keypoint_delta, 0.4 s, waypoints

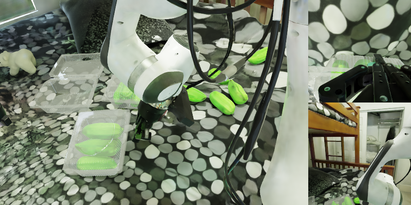R -115 644 559, -45 89 -1, 7 2 -100, 0. Camera 724, -7 67 74, 100 10 0

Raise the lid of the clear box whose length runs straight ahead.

R498505505497500492496499501
